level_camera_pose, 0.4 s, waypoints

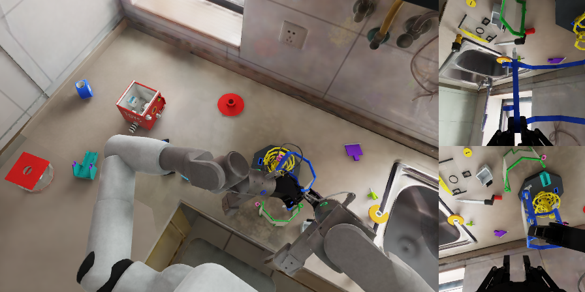R 240 693 168, 23 87 43, -74 -13 66, 18. L 211 748 203, 75 66 6, -19 12 97, 8. Camera 1024, 0 91 41, 100 0 0
R560673292523587543426487566018 L553687301575566506481512597008

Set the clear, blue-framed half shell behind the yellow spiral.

R560673292523588543426487566017 L555683292579560508495493600000
